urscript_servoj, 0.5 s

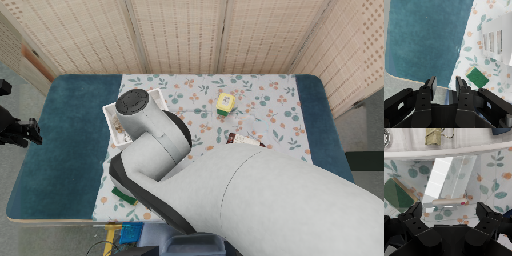R joints 44 0 -3 -133 0 133 -20, 379 83 204, -1 0 -100, 28 -96 0, 85. L joints 30 -24 -6 -135 -3 111 -30, 390 415 356, 0 0 -100, 17 -99 0, 32. Camera 151 -25 872, 43 -1 -90, -6 -100 -1
servoj([0.7635, 0.0028, -0.0460, -2.3270, 0.0057, 2.3210, -0.3478]) # right
rq_move(0) # right
servoj([0.5226, -0.4168, -0.1098, -2.3476, -0.0445, 1.9313, -0.5172]) # left
rq_move(160) # left

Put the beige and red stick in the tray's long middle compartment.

servoj([0.7649, 0.0612, -0.0443, -2.3924, -0.0175, 2.4693, -0.3275]) # right
rq_move(159) # left
